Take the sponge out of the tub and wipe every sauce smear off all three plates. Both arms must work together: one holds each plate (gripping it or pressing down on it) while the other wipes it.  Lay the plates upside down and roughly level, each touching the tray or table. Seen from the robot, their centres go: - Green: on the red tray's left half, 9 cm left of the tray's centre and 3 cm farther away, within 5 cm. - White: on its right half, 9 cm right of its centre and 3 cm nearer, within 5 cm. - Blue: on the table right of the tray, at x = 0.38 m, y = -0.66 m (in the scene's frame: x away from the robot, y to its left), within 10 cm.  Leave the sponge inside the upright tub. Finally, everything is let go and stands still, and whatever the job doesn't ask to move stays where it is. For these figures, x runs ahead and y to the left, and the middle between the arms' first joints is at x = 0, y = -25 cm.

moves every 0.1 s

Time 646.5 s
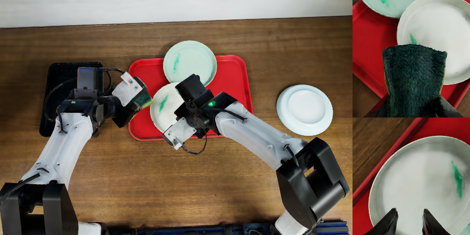C568 R506704329471592527433461563023 L470693338549577541565498424036

R539506491499499500500
R538532489497498499500
R523552490495497498500
R511557491493497497500
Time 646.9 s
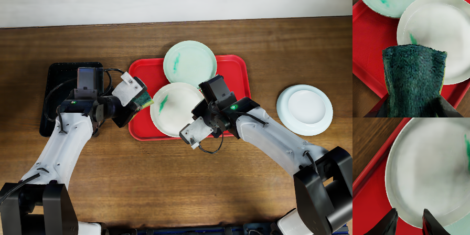C568 R515707331468589531435455562023 L470693338549577541565498424036

R501553492493497497500
R500552490492498496500
R502543488492499496500
R503535487492500496500
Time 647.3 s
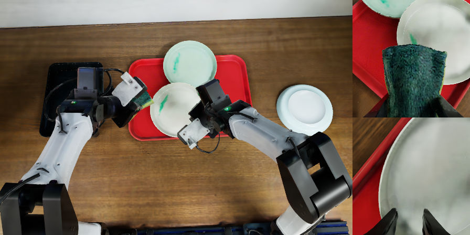C568 R514716333468590530434456561023 L470693338549577541565498424036

R504529485493500496500
R505525485493499496500
R505523485493500496500
R506523484493500496500
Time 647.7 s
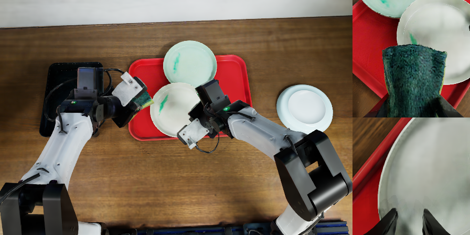C568 R513717334468590530434456561023 L470693338549577541565498424036

R506523485493500496500
R506523485493500496500
R505520487494500497500
R503512490496500498500
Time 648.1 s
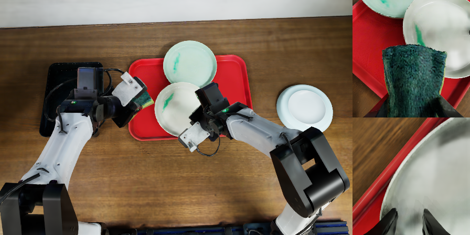C568 R515721331470591527433460563023 L470693338549577541565498424036

R501507493
R501506494
R501506494
R501506494
R501505495
R501505495
R501505495
R501505495
R501505495
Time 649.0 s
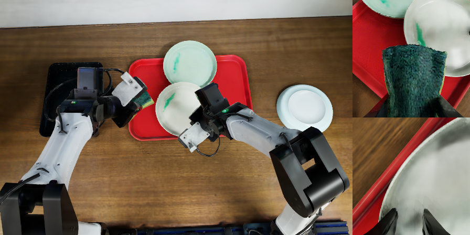C568 R515721331470591527434460563023 L470693338549577541565498424036

R501505496
R501505496
R501505496
R501505496
R501505495
R501505496
R501505495
R501505496
R501505496
R501504496
R501505496
R505492493
R509479489
R512467487
R512456491
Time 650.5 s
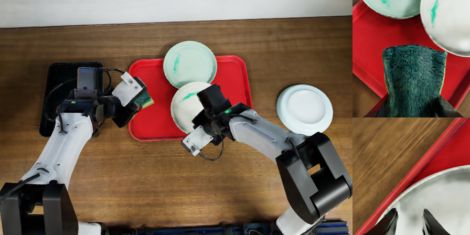C568 R518718326473594521432466565023 L470693338549577541565498424036

R506461501505499503500
R501469508506499504500
R498477512507499504500
R497478512507499504500
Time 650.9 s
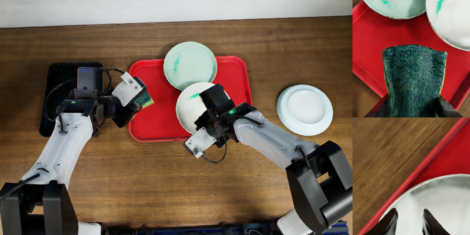C568 R519715323474594520432467566023 L470693338549577541565498424036

R498478512507499504500
R498478512506499504500
R498480511506499504500
R498485510505500503500
